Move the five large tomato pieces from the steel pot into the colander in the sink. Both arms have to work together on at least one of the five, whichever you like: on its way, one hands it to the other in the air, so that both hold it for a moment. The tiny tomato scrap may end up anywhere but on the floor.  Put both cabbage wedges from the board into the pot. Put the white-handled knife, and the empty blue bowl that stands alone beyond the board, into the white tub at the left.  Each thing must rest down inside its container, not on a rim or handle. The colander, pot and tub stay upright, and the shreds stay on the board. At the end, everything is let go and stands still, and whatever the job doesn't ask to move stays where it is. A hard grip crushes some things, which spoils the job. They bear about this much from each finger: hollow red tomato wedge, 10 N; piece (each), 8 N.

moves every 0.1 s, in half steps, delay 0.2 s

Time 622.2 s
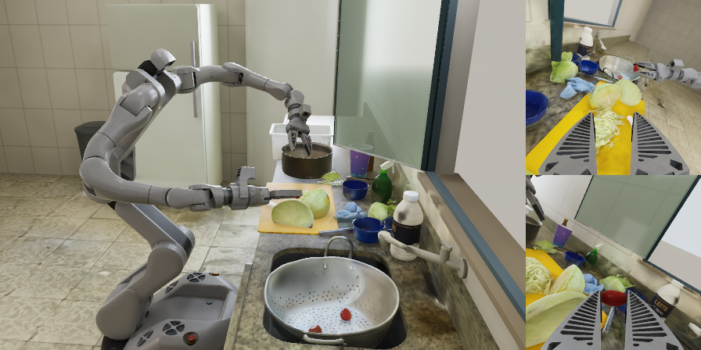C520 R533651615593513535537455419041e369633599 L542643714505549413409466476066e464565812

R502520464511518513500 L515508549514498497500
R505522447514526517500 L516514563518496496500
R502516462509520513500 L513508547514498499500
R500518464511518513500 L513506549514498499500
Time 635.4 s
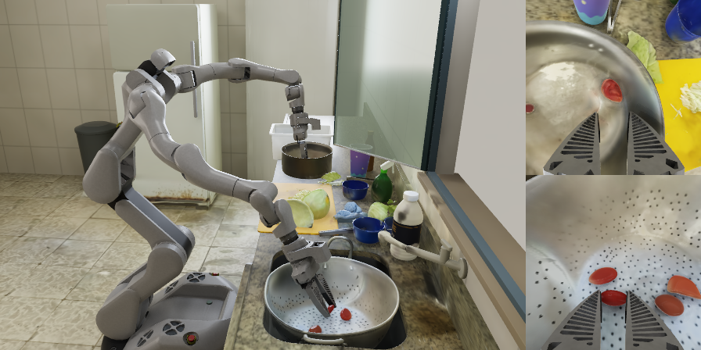C520 R553719546548584474453499412041e445624608 L553676765515596476481478404050e471560802

L498504502
hold
hold
hold
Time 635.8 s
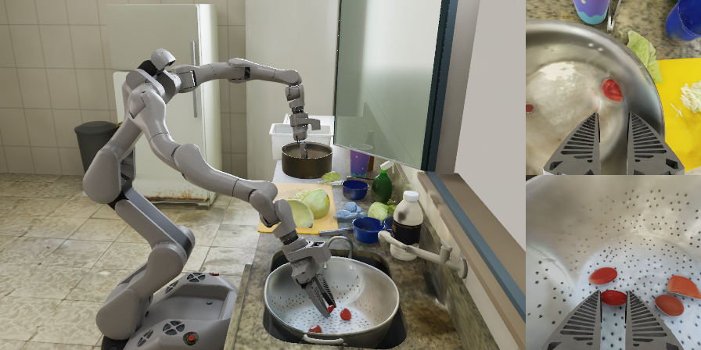C520 R553719546548584474453499412041e445624608 L552676765514596476481479404050e471560802

hold
L508518495
L513534493
L512540495502500502500
L506534495
L501528494
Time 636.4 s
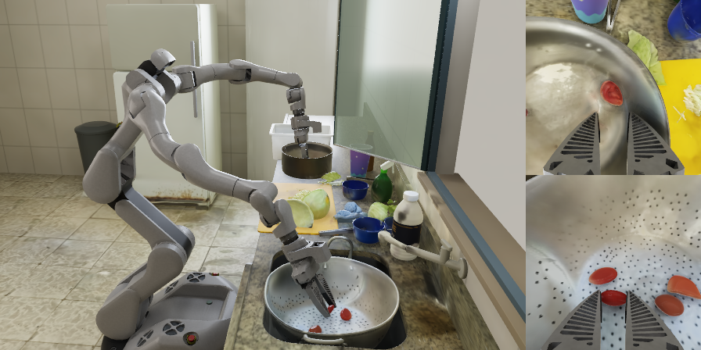C520 R553719546548584474453499412041e445624608 L554681764514596476481479404050e473562800

L500526498
L500516500
L502514502e505494489
L506512501500496500500e507492487
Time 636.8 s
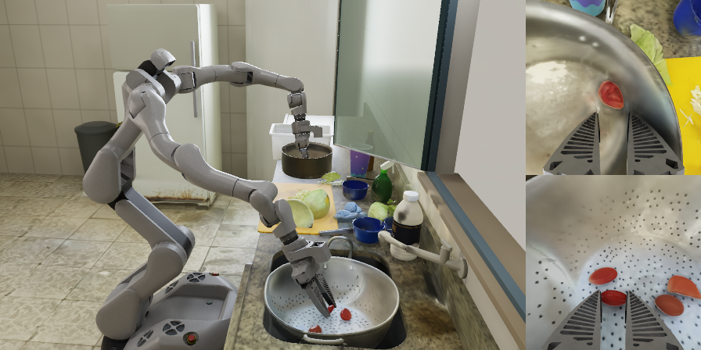C520 R553719546548584474453499412041e445624608 L554685763514596477481480404050e475564798

L512504497
L500500500500500500500
L500500500
hold
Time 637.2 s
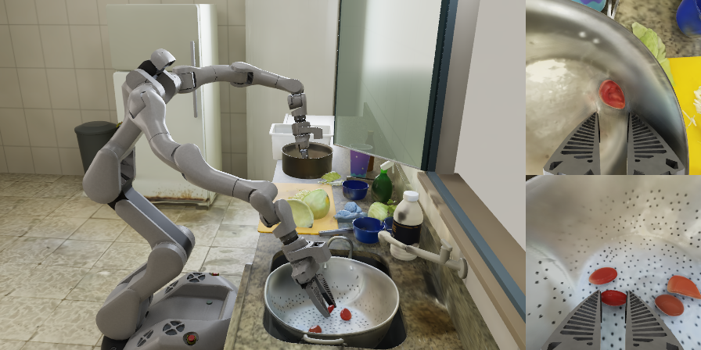C520 R553719546548584474453499412041e445624608 L555686763514596477482480404050e475564798

L498502504
hold
hold
hold
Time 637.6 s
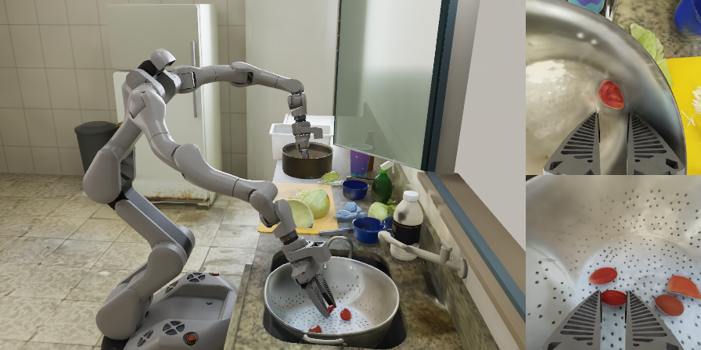C520 R553719546548584474453499412041e445624608 L555686763514596477481479404050e475564798

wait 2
L500502500500496502500
L502502500
L504502500500494504500
L506500499500492504500
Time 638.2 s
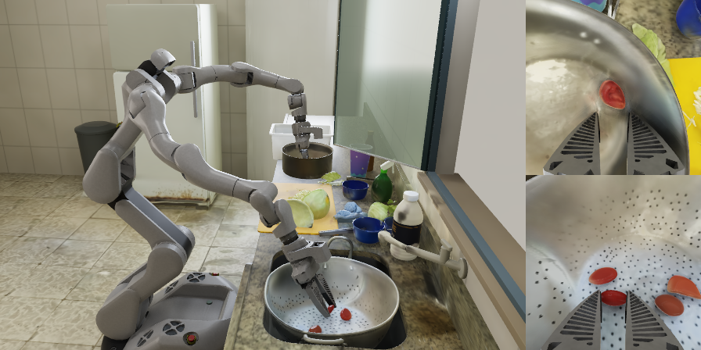C520 R553719546548584474453499412041e445624608 L555686763514596477482479404050e475564797

L508502501502492504500
L506502501503492506500e518494464
L506502499501492506500e518494462
L500500500500500500500
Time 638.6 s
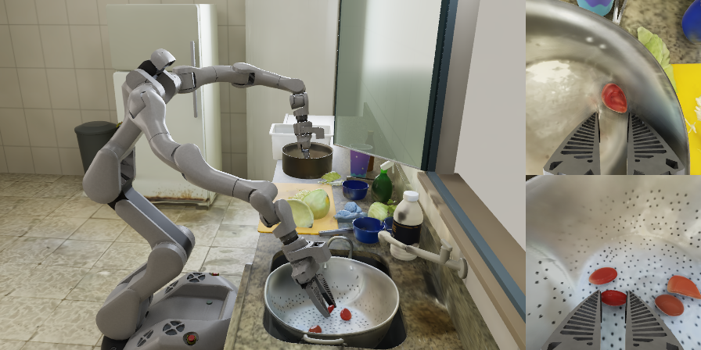C520 R553719546548584474453499412041e445624608 L557686763513597478489479403050e477564794

L500500500500500500500
hold
hold
L498500496
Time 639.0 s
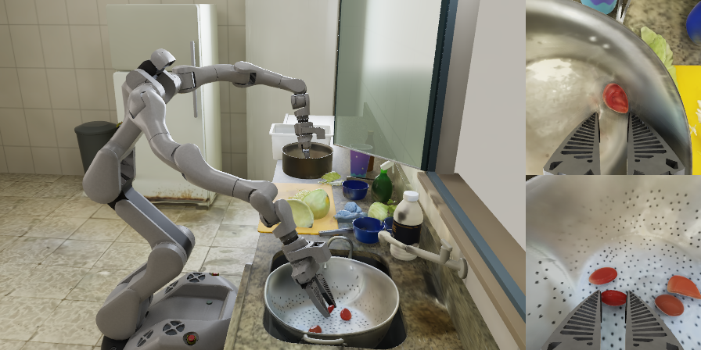C520 R553719546548584474453499412041e445624608 L557686764512597479490480403050e478564791

L498500496
hold
hold
hold
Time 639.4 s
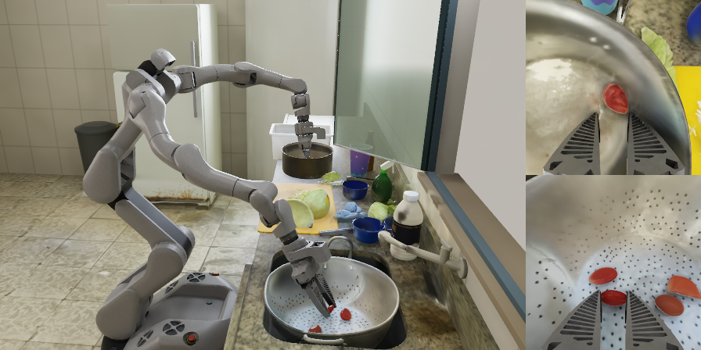C520 R553719546548584474453499412041e445624608 L557686763512597478490479403050e479564790

hold
L502500502
L506500501500498500500
L510500501500496502500
L510498501
L506498497
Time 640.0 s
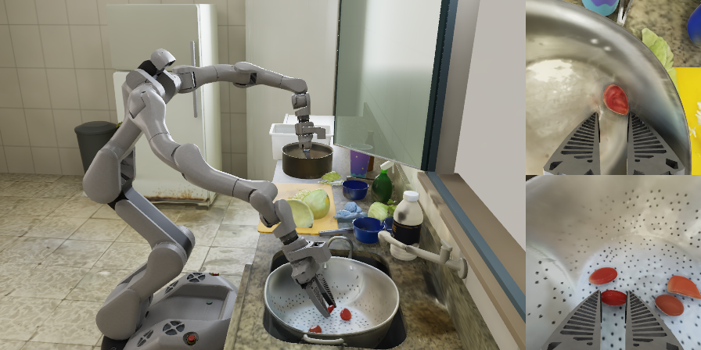C520 R553719546548584474453499412041e445624608 L558686764512597478492479403050e480564789

L506502501
L509502505500498500500
L507504505
L503506506500502500500e508494477
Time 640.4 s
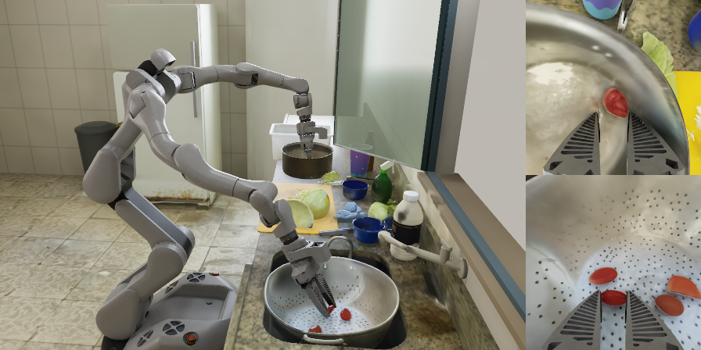C520 R553719546548584474453499412041e445624608 L559686763512597478493479403050e481565786

L501508508502508500500e508492475
L500500500500500500500
L500500500500500500500
L496504500
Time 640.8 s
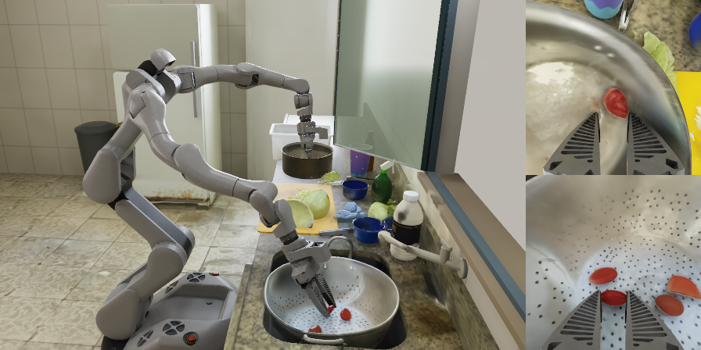C520 R553719546548584474453499412041e445624608 L559685763511597477493478403050e481565785

hold
hold
hold
L500500502504500500500
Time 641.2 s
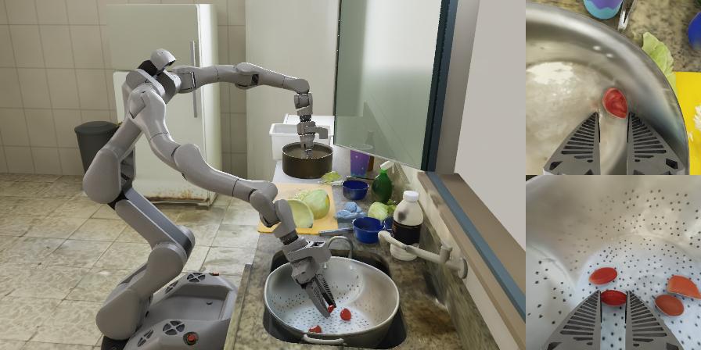C520 R553719546548584474453499412041e445624608 L559686763511597477493478403050e481565785

L500500500508500499500
L502498498512500497500
L506496499514500497500
L506498501514500497500
L506498501514500495500
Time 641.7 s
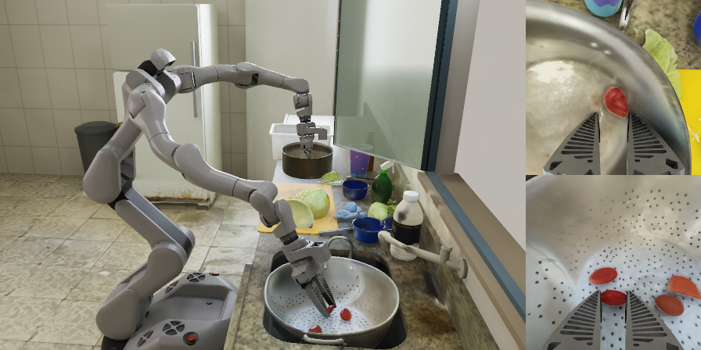C520 R553719546548584474453499412041e445624608 L558686764511598486493486401050e481564786

L506500501514504495500
L507500507512504495500e501484490
L507498509512508495500e501484488
L511492507510512495500
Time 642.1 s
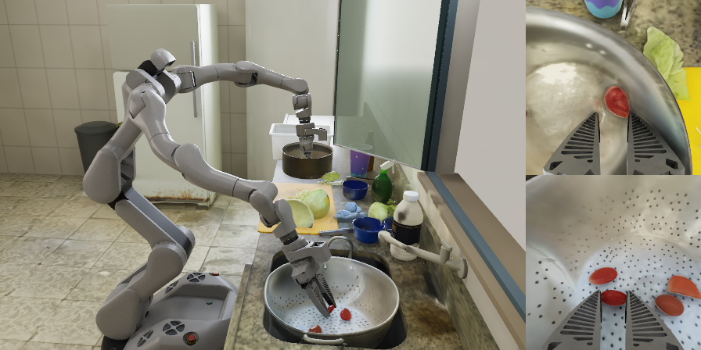C520 R553719546548584474453499412041e445624608 L558687765513599494490495401050e480562786

L508494503506508497500
L502498504502508498500
L503498510502510498500
L501498512502512498500
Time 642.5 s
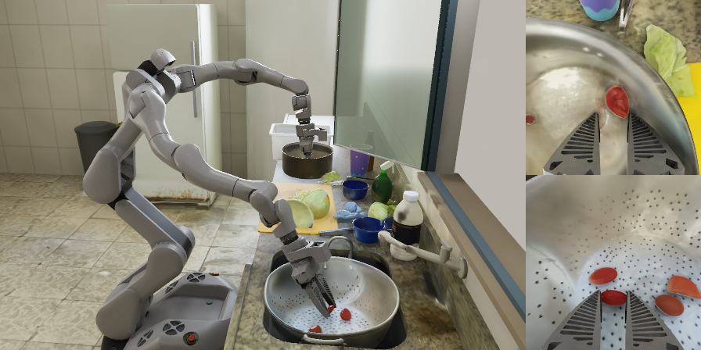C520 R553719546548584474453499412041e445624608 L560687766515599496483499401050e480560785

L501498510504510498500
L501498510502512498500
L503496510500514498500
L503496512500512498500
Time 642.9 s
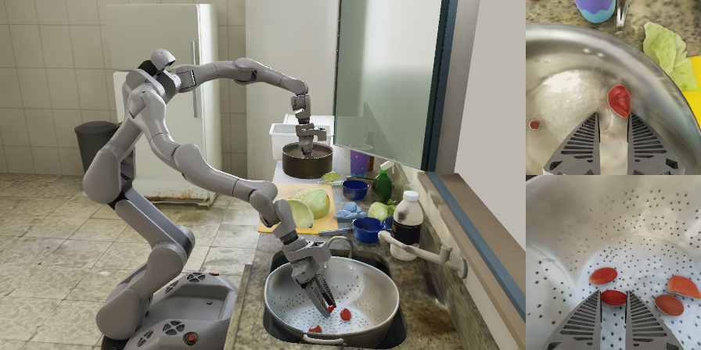C520 R553719546548584474453499412041e445624608 L560687768516599496474500403050e480560786

L501498510500512498500
L505498510500512498500e500488496
L509496509500512498500e501488492
L517490506500514496500
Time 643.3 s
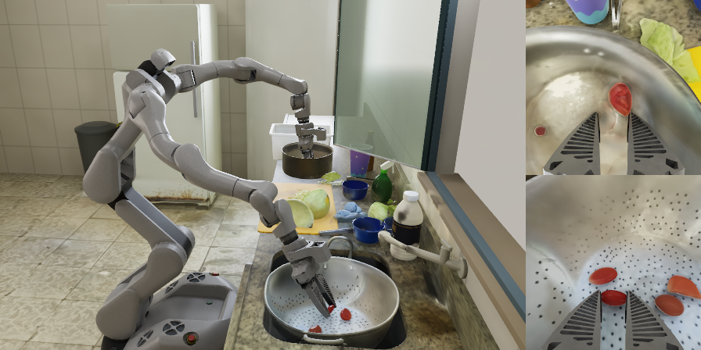C520 R553719546548584474453499412041e445624608 L559688771516599494466500406050e479559787

L515494509500514496500
L511496505500508496500
L510496503500508498500
L511496507500510498500
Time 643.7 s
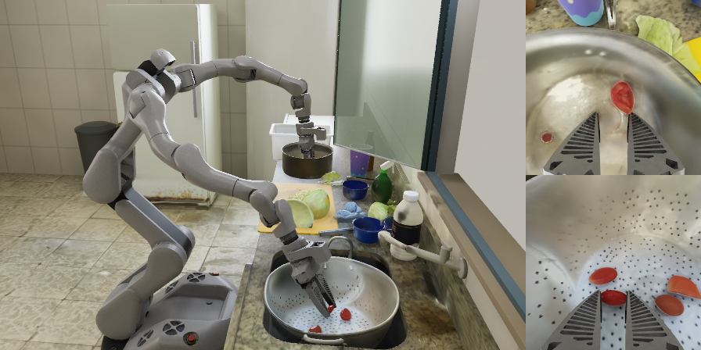C520 R553719546548584474453499412041e445624608 L560687772516598493459500409050e479558786

L515496509500512496500
L515496509500512496500
L510496503498508498500
L511496505498510498500
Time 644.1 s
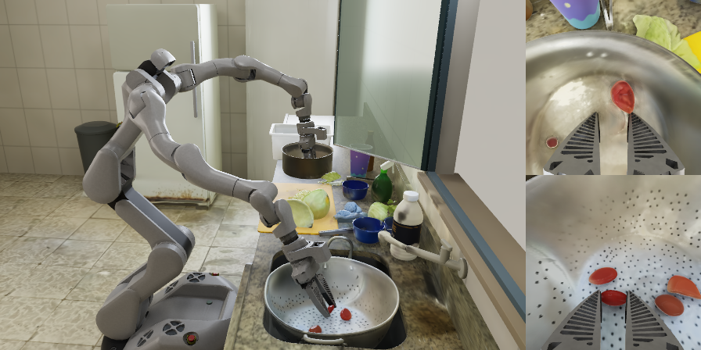C520 R553719546548584474453499412041e445624608 L561687774516598491452500412050e479558786

L513496509500512496500
L515494509500512496500
L515494507500512496500
L513496505500510496500
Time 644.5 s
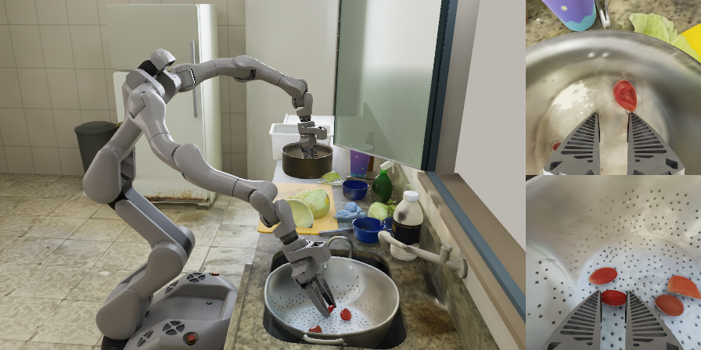C520 R553719546548584474453499412041e445624608 L562687776516598489445500417050e479558786

L510496501
L508496499
L506496499
L506498499
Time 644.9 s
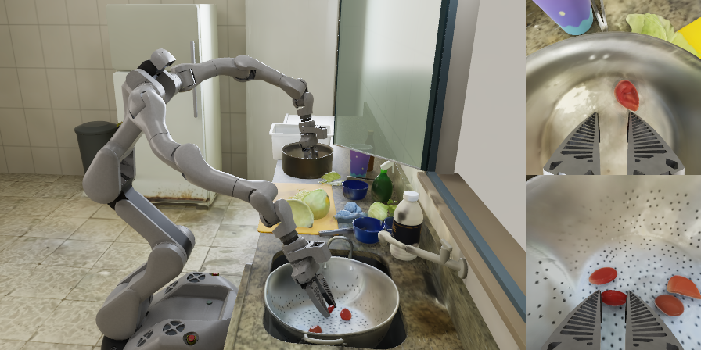C520 R553719546548584474453499412041e445624608 L563687776516598488442500419050e479558787

L506498499
L504498500
hold
hold
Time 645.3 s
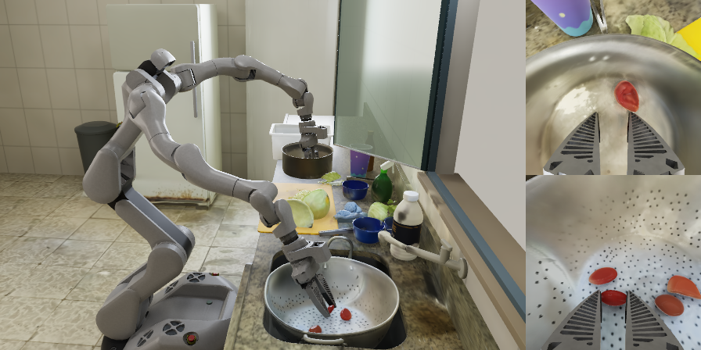C520 R553719546548584474453499412041e445624608 L563686776517598488442500419050e479558787

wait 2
L498490502
L495482507
L491468507500496500500
L489458509500492500500
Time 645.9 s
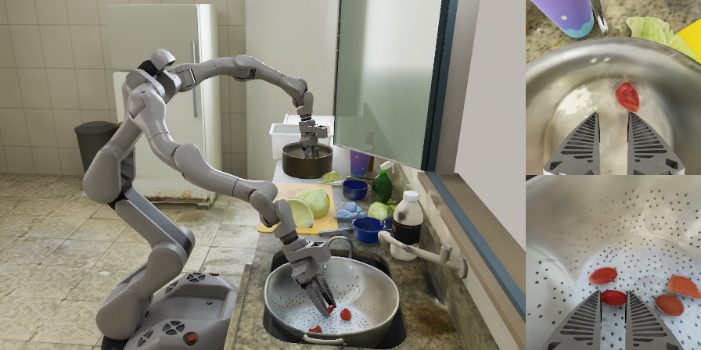C520 R553719546548584474453499412041e445624608 L564685776517598488442501419050e478556788

L499466488498480498500
L509480469495468494500
L508496463498464496500
L505508467498464498500
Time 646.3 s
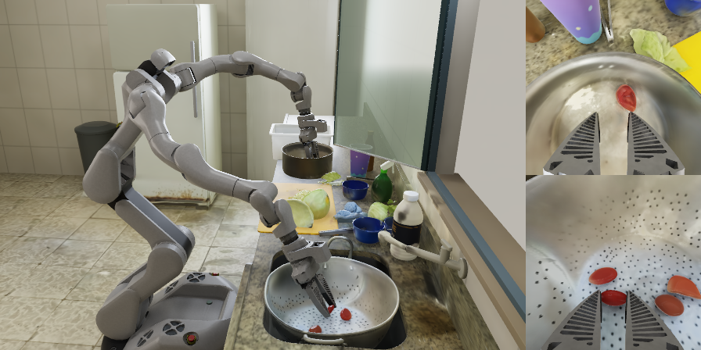C520 R553719546548584474453499412041e445624608 L565678773523597489456500410050e476554790

L505520473498472498500e505522506
L506526481500480498500
L501524488500488500500
L501522492
